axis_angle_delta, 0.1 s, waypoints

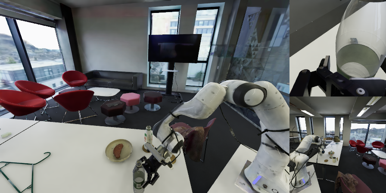R 401 597 97, 7 89 -44, 100 -8 -1, 86. Camera 52 820 747, 74 -56 -37, -60 -80 1

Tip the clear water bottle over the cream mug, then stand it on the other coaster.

position: 0.0 0.0 0.0; rotation: 0.38 -0.92 0.09 0.3; gripper: 3.2
